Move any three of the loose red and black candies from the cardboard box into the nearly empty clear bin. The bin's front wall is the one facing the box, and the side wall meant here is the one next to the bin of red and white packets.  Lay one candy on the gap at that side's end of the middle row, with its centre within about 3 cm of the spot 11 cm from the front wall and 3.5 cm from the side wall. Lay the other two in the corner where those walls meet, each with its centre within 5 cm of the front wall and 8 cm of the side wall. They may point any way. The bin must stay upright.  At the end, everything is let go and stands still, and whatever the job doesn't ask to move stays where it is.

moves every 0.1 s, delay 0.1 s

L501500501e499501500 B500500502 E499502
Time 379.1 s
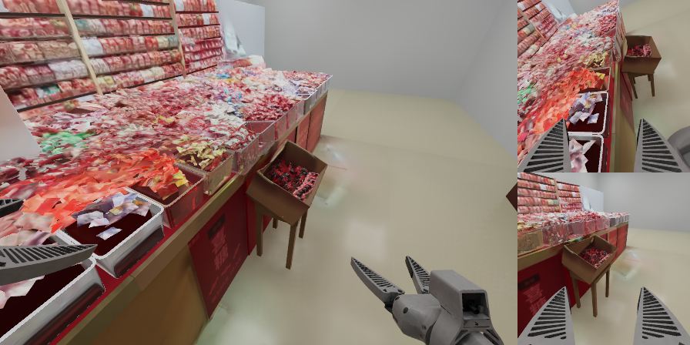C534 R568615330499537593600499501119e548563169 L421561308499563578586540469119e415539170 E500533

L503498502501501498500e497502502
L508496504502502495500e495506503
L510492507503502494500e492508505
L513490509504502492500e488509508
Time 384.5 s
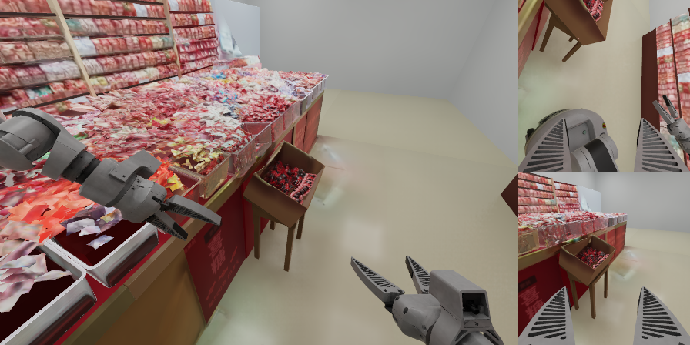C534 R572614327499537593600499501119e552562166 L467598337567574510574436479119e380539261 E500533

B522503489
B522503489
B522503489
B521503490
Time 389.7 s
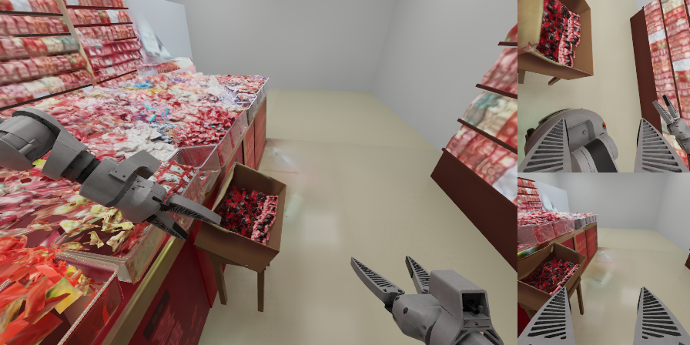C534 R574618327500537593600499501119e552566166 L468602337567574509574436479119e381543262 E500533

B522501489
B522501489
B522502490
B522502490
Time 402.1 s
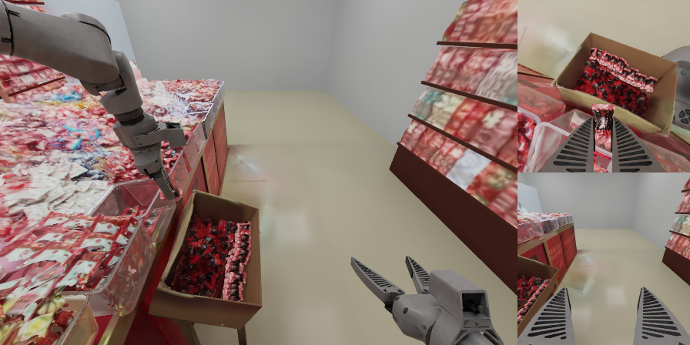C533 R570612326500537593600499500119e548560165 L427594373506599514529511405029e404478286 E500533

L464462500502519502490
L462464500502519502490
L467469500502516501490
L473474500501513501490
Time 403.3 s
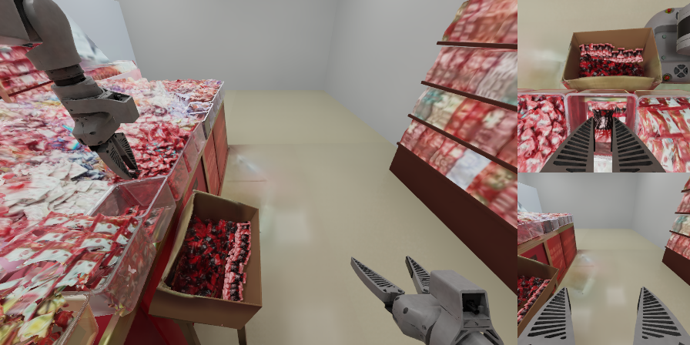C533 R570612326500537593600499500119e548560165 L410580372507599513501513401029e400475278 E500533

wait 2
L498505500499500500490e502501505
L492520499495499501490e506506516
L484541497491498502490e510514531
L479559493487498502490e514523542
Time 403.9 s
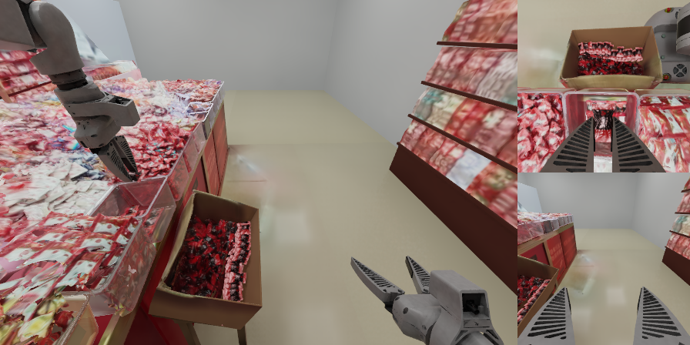C533 R570612326500537593600499500119e548560165 L408586372506599508502508400029e402479284 E500533

L476570489485499502490e517532549
L475576484485500503490e519540550
L478576482485501503490e519545546
L483567482487502503490e517545539
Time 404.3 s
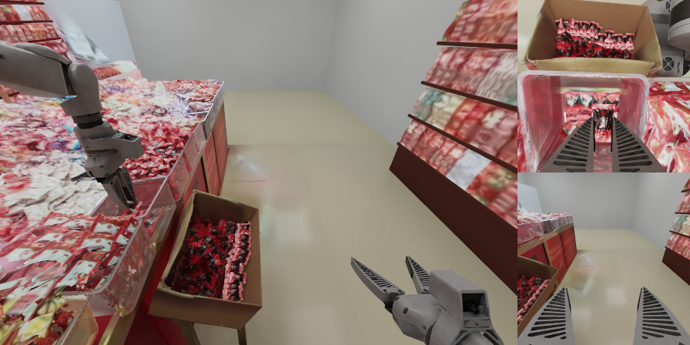C533 R570612326500537593600499500119e548561165 L398616368502599488502488401029e409492301 E500533

L488555482490502503490e514539529
L493536487493501502490e509525517
L496516494497500501490e504512508
L499505497
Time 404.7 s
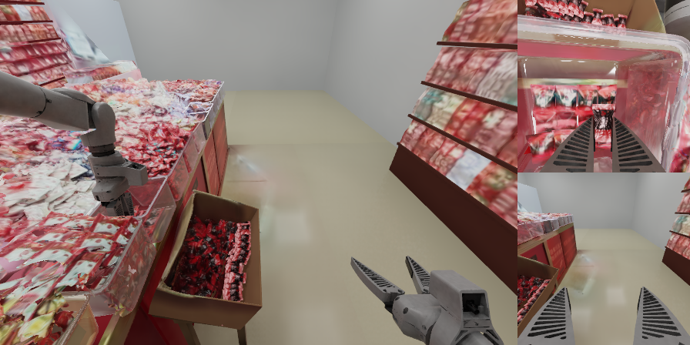C533 R570612326500537593600499500119e548561165 L395628365500598481502481402029e413502308 E500533

hold
hold
hold
hold
L500500501500500500514
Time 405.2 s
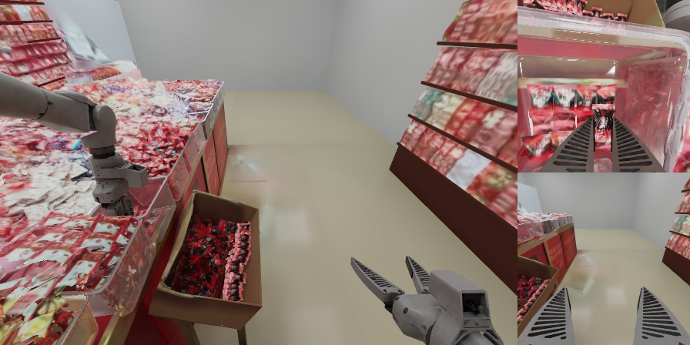C533 R570612326500537593600499500119e548561165 L395628364500598481502481402030e413502309 E500533

L500500504500500500514
L500489505500500500511
L502478506
L512469512507501500500
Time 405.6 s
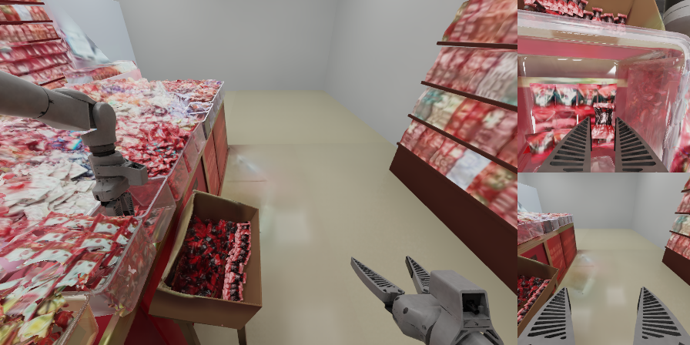C533 R570612326500537593600499500119e548561165 L395624365500598480502480402040e412499307 E500533

L521466516515501500500
L526461514516500500500e477454457
L528457514515500500500e480463459
L531456510512500500500
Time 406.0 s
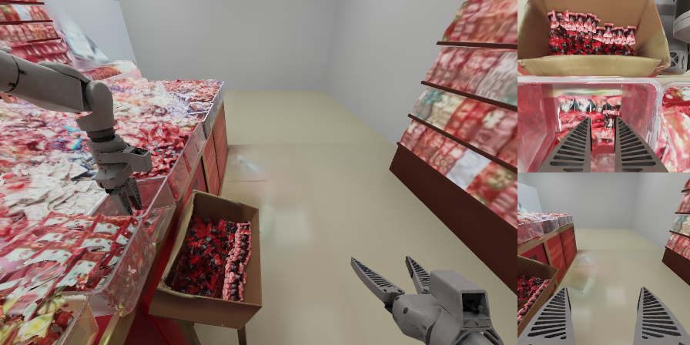C533 R570612326500537593600499500119e548561165 L407609371500600501501501400040e408484295 E500533

L533454507509500501500
L537457506506500501500
L541460505503500500500e511481490
L533470503e511487496
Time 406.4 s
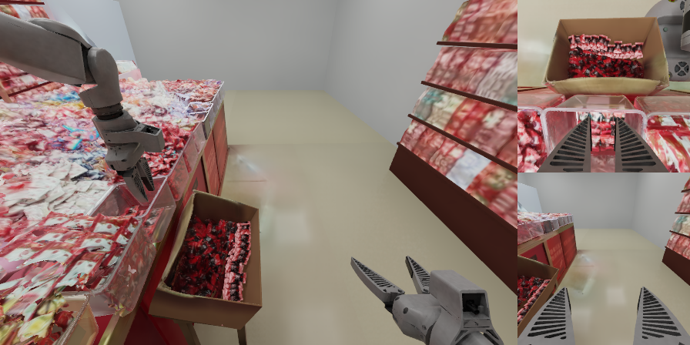C533 R570612326500537593600499500119e548560165 L421595373500600508501508400040e409476288 E500533

L525479500
L513489500
L504495500
hold
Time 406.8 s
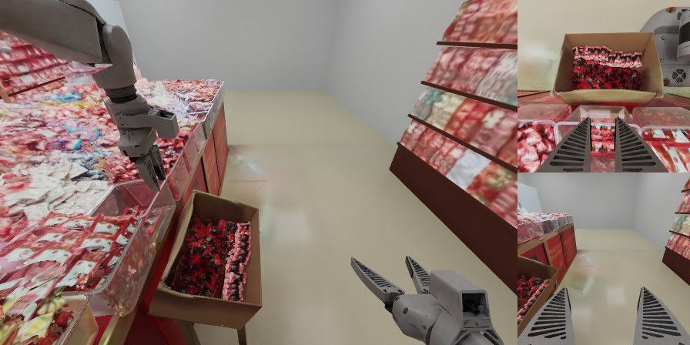C533 R570612326500537593600499500119e548560165 L427590373500600508501508400040e412473288 E500533

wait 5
L503504502e502501503
L510517507e505505511
L519535512501499499500e510513522
L527555513500497499500e514521531
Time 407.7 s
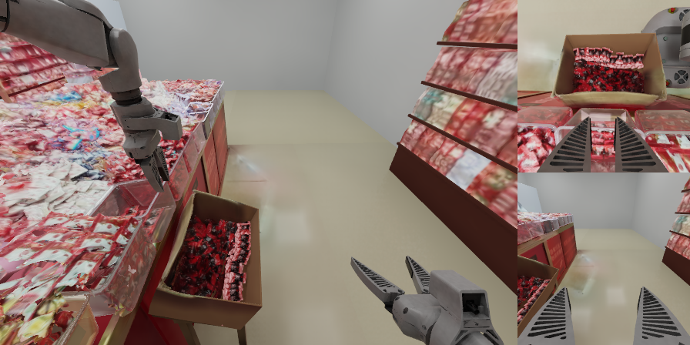C533 R570612326500537593600499500119e548560165 L431595376501600509502509400040e414476292 E500533

L534571510499497499500e519530539
L539587502498496499500e522539543
L543597493497496500500e524547544
L544604480496496500500e526555542
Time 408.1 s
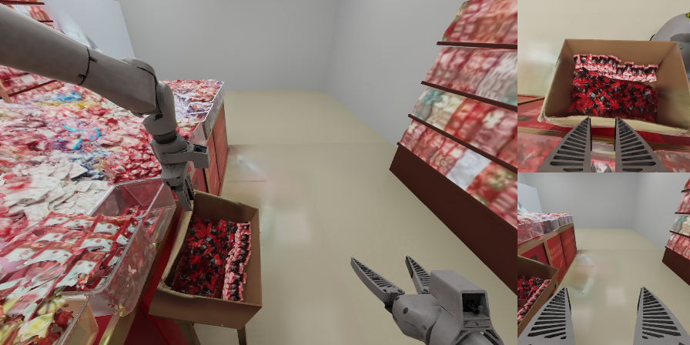C533 R570612326500537593600499500119e548561165 L448624380503599510508510401040e422489306 E500533

L544607466495496500500e527560537
L543603455495497501500e526563531
L540595446494497502500e525563524
L534583441493497502500e523559517
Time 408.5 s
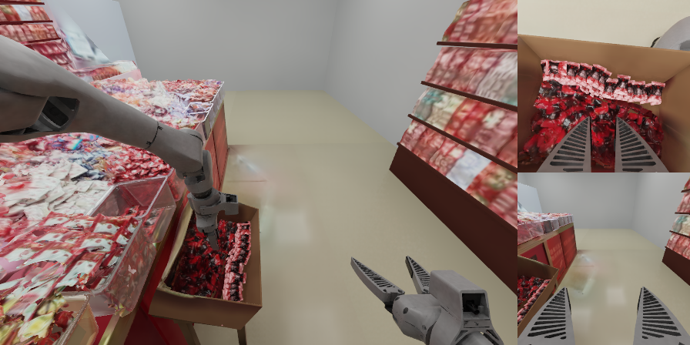C533 R570612326500537593600499500119e548561165 L467666363502600505514504401040e433512318 E500533

L528568444494498502500e519550510
L521550454495499501500e514539506
L512531469497500501500e509524503
L504514486e504511501
